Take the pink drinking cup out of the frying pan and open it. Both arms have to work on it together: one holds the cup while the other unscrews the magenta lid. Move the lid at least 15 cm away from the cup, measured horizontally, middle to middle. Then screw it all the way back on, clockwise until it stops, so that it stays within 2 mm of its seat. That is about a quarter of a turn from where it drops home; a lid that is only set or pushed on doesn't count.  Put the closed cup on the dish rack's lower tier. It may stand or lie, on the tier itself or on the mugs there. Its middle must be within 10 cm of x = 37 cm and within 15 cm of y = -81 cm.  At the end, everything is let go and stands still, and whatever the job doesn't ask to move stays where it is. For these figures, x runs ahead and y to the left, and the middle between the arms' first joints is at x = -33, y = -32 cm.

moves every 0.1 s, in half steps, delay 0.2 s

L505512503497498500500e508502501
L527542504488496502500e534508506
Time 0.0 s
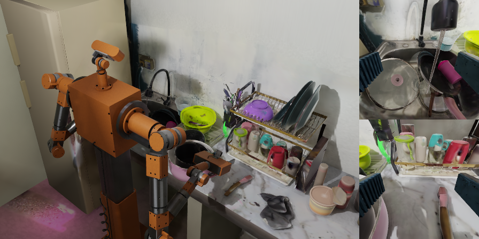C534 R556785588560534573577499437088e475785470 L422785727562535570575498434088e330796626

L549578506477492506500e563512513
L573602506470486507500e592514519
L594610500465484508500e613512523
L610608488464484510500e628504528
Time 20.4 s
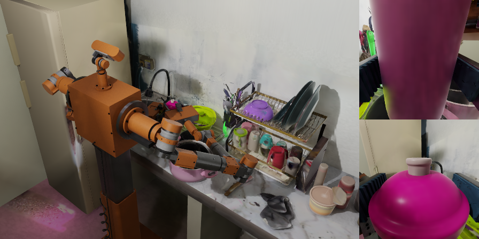C534 R487750660455491589589501545077e565760530 L490765656590487459458497409067e345775696

R495500488496500498490 L495500488497520500490
R494500487497500497490 L494500484494526500490
R494500487496500498490 L496498485496528498490e537482519
R496500485496500498490 L498498486497528500490e539492506
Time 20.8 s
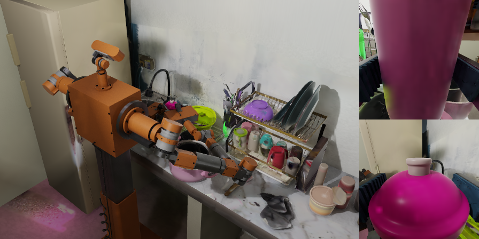C534 R485750658454494589589501546077e563763528 L489765652581484444443494418067e350771701

R494498484497502497490 L497500484497528500490
R496500485497502497490e473532481 L497500484496526498490
R496498493 L499498490497516500490
R496500493497500500490 L499498493499514498490e525512487
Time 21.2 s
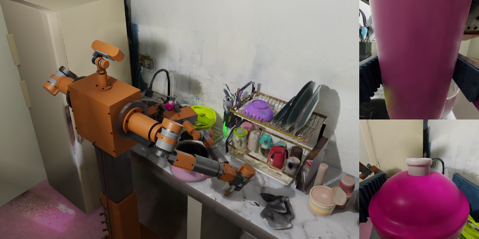C534 R484750655455497589589500545077e560767525 L487765649570482431429493430067e357768703

R497500490 L497500490497520500490e533516480
R498500491499500498490 L499500490497516500490
R496500493496500498490e481520493 L499498490497514500490
R496500493e477522491 L497498490497516500490
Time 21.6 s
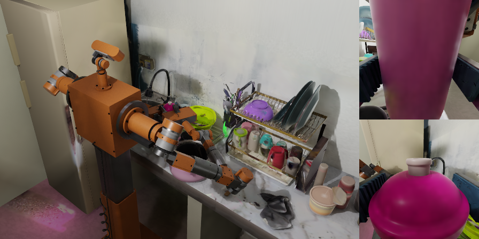C534 R484750653455499589589500545077e558770523 L487766647561481423421492439067e364769701

R499498496 L500500494499510498490e521520475
R499496498 Le506530466
R500494500
R500492500
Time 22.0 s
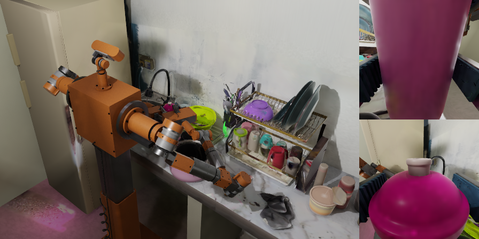C534 R483749652455500589589500545077e555772522 L487765646555479419417493445067e368770700

R500492500
R500492500 Le499522477
R500494500 Le500526472
R500494500
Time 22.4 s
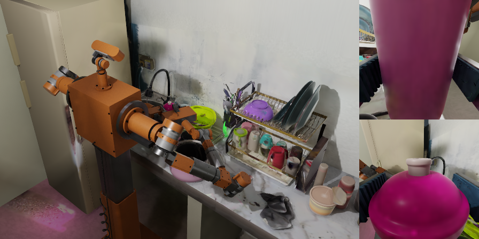C534 R483747652455500589589500545077e555772522 L487765645555480419417492445067e368772697

R500494500
R501492502
R501492502
R500492500 Le500516479
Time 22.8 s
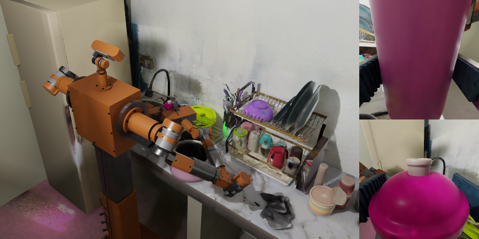C534 R483747652454501589589500546077e555772523 L487765645555480419417492445067e368774694

R500492500 Le500516479
R501494502
hold
hold
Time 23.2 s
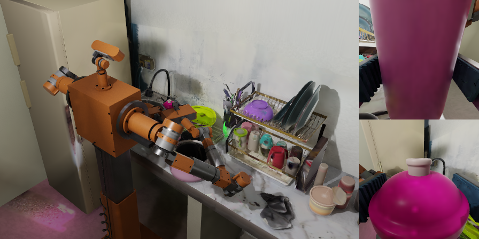C534 R483745652454501589589500546077e555773523 L487765646555479419417492445067e369776693

hold
hold
hold
hold
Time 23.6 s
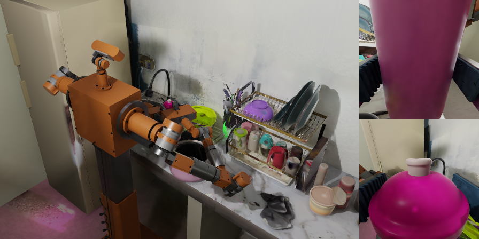C534 R483745652454501589589500546077e555772523 L487765646555480419417492445067e369776692

hold
R527498485501504502490e504500473
R587492448501516504490e507496405
R643488403500528503490e507482337
R657484376500532500490e502460306
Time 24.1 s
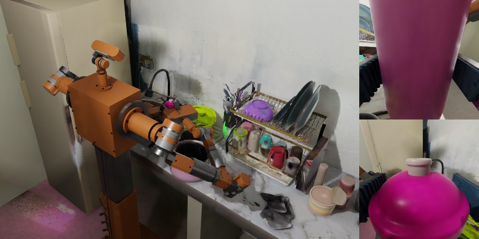C534 R491744648459499591591501541077e555771513 L487765646555480419417492445067e369776692

R628484379498528494490e497444322
R576492416496518493490e496452383
R530498464497508497490e497478450
R506502492
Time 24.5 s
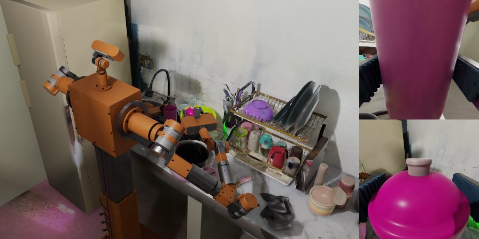C534 R517740625477500597597499523077e556764484 L487765646555480419417492445067e369776692

hold
hold
hold
R490504513500496500490e501508517
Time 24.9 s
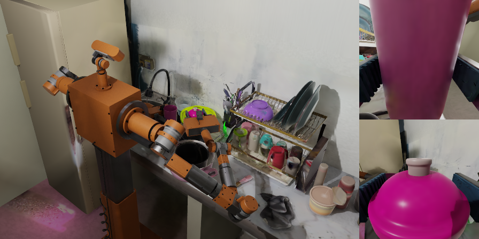C534 R517740625478501597597499522077e555764483 L487765646555480419417492445067e369776692

R462512548500490503490e501532564
R423518585500484503490e496554620
R385516609500476500490e489558661
R363510610499470496490e482546674
R367502590498472494490e479528656
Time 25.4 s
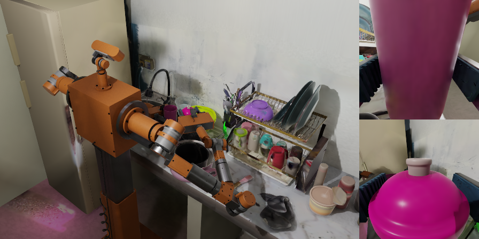C534 R499745643464502593593501536077e554771504 L487765646555480419417492445067e369776692

R407496554499482496490e484512602
R460496521502492499490e492502540
R493498504
hold
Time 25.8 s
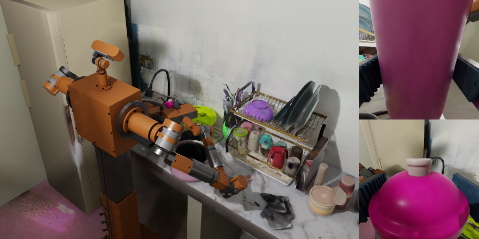C534 R483744652454503589589498546077e551775523 L487765646555480419417492445067e369776692

hold
hold
R498506501
R497510500
R497510500
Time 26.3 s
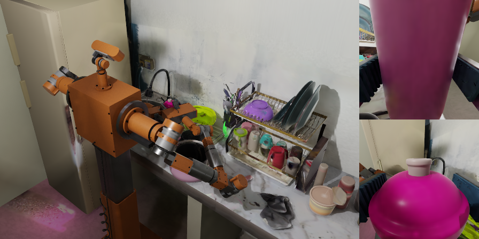C534 R484745653454503589589498546077e551775524 L487765646555480419417492445067e369776692

R498510501
R500506500
R499506498
R500508500
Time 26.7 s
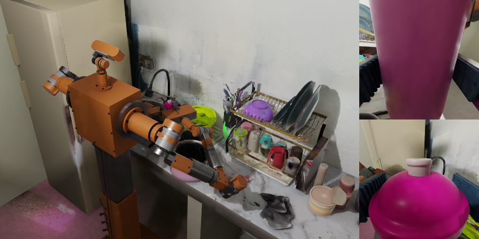C534 R483746653454503589589498546077e551776523 L487765646555480419417492445067e369776692

R500508500
R502506499
R502508499
R500508500
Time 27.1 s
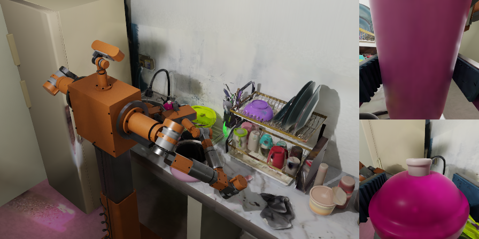C534 R483748652454503589589498546077e551776522 L487765646555480419417492445067e369776692

R500508500
R500508500
R500508500
R499508498
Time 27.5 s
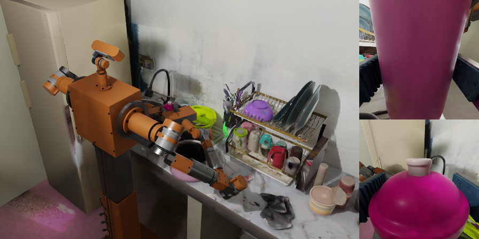C534 R483749652454503589589498546077e551776522 L487766645555480419417492445067e369776692

R499508498
R500506500
hold
hold
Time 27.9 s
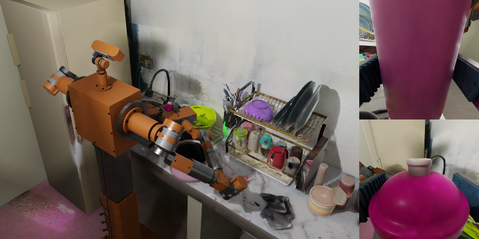C534 R483749652454502589589498546077e551776521 L487766645555480419417492445067e368776692

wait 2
R500494500
R500484500
R500478500
R498476501
R498486501
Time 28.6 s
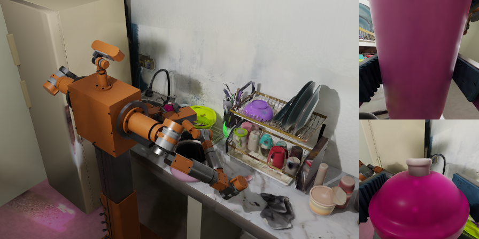C534 R483748652454504589589498546077e551776522 L487766645555480419417492445067e368776692

R500494500
hold
hold
hold
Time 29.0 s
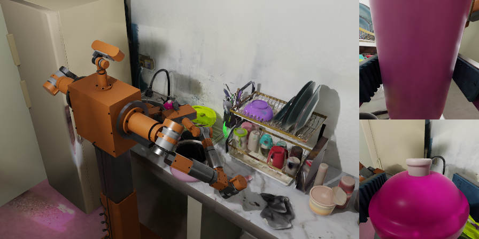C534 R483747652454504589589498546077e551776523 L487766645555480419417492445067e368776692

R502502499
R502504499
R500506500
R500508500
R500508500
R502508499
R502508499
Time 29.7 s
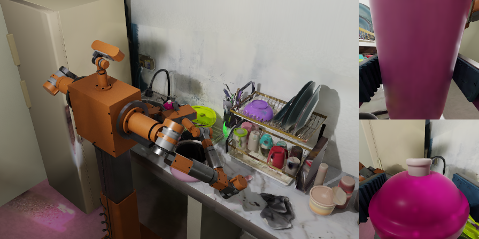C534 R483747652454503589589498546077e551776523 L487766645555480419417492445067e368776692

R500508500
R500508500
R500508500
R500508500
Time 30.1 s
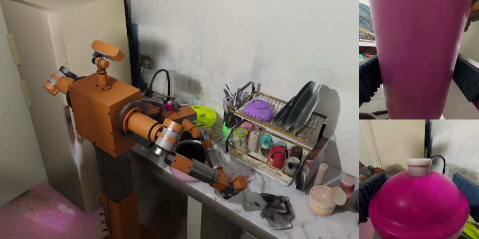C534 R483749652454503589589498546077e551776522 L487766645555480419417492445067e368776692

R500508500
R502504499
hold
hold
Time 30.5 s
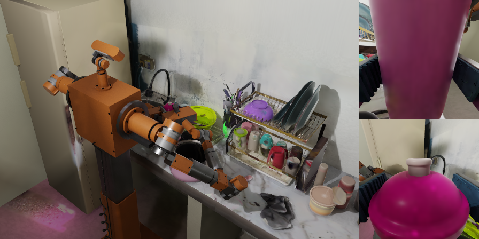C534 R484749652454503589589498546077e551776521 L487766645555480419417492445067e368776692

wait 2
R501500502499508498490 L500500500498490501490
R501502502499514498490 L501500502498480501490
R500498500501520502490 L497500500498472501490
R500500500503526500490 L497500500498464501490
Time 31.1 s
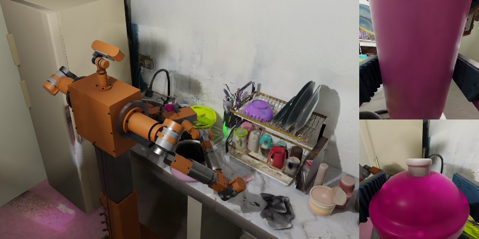C534 R485750653461504592592497539077e543781521 L488766646564480426423491437067e362780688

R500500500501526502490 L496500498498462501490
R499502498498526501490 L496502498498462501490
R500498500502526499490 L497502500498464501490
R500498500503526500490 L497500500497464503490
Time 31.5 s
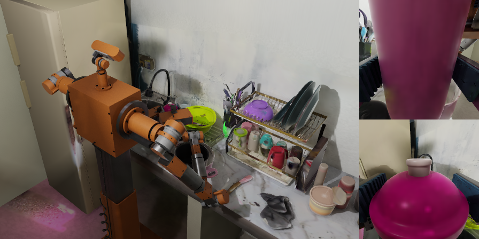C534 R485750653478504597597497523077e525791520 L488766646580480444441491419067e350786680

R500500500500526500490 L499502498497462503490
R500500497500526500490 L497500497496462501490
R500500497502526499490 L497498497497462500490
R500502500500526500490 L499500498498464501490
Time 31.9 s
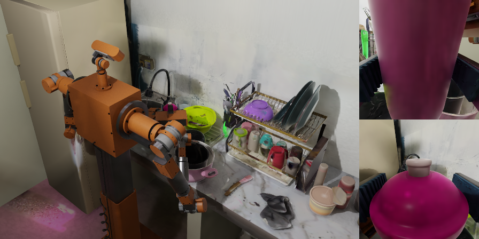C534 R485750653497503600600496503077e500797519 L488765647593481469467490406067e342793664

R500500500500526500490 L499500498497464503490
R500500497500526500490 L499500498498462501490
R500502497499522498490 L499500498497468500490
R500502500500516500490 L500500500497474500490
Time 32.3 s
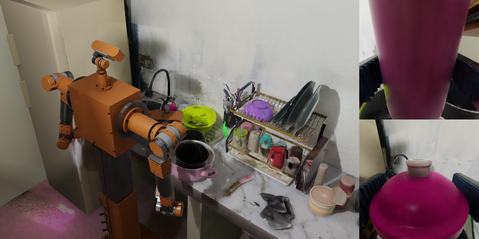C534 R486750653517502599598496483077e476798518 L488765647598482496494489401067e339797642

R500500500500508500490 L500500500498486501490
hold
hold
hold
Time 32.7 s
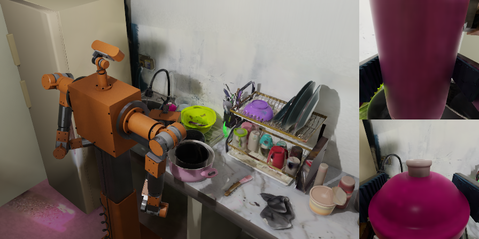C534 R486750653524502597597496476077e464796518 L487766646598482507505487401067e340798624

hold
L500500500502500499522
L500500500500500500522
L498500501498500501518e498500507
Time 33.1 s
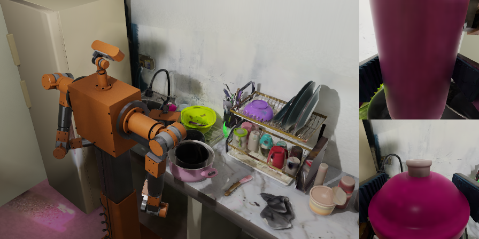C534 R486750653524502597597495476077e464796518 L487765647598482507505488401069e340798625

L499500498500502500506
hold
hold
hold
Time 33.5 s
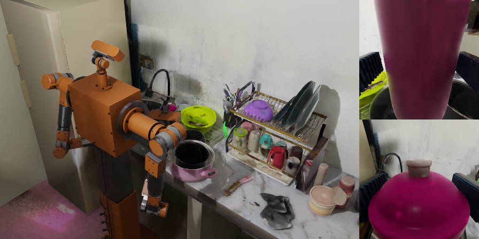C534 R487750653524503597597495476077e464796518 L487765647598482507505488401087e340798625

hold
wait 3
L470508499e469494479
L411520494e414482450
L400522493e400474446
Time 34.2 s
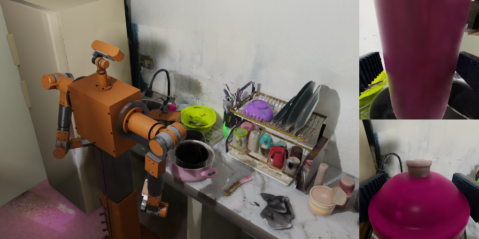C534 R487750653524503597597495476077e464796518 L485765647598481507505488401087e336797623

L446514495e447484471
L487506497
hold
hold
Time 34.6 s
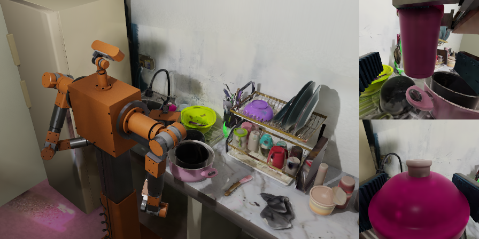C534 R487750653524503597597495476077e464796518 L472768646598482507505488401087e325795617

hold
R508504501e500500500
R533510501498504501490e500500503
R565520500496508501490e502500506
R594526497494510500490e504500507
R624530490496512501490e506500508
